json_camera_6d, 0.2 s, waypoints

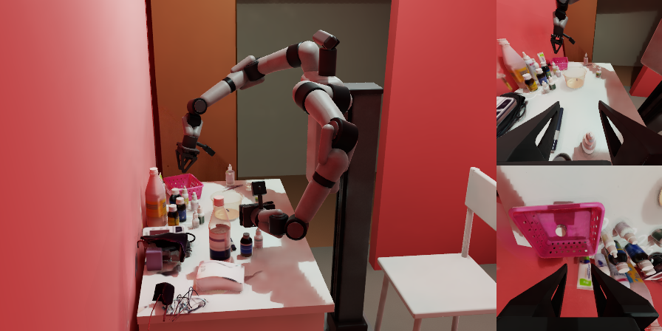R -256 12 2090, -27 94 19, 41 29 -86, 39. L 10 139 1724, -27 -18 95, 96 -9 26, 64. Camera 857, 0 -94 -34
{"right": {"position": [-0.256, 0.012, 2.090], "rotation": [0.870, 0.158, 0.466, 0.410, 0.292, -0.864], "gripper": 0.039}, "left": {"position": [0.010, 0.139, 1.724], "rotation": [-0.037, -0.980, -0.194, 0.962, -0.088, 0.258], "gripper": 0.064}}

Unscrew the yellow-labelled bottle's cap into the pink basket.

{"right": {"position": [-0.243, 0.010, 2.065], "rotation": [0.874, 0.153, 0.460, 0.399, 0.315, -0.861], "gripper": 0.040}, "left": {"position": [0.011, 0.132, 1.732], "rotation": [-0.031, -0.981, -0.191, 0.973, -0.073, 0.219], "gripper": 0.065}}
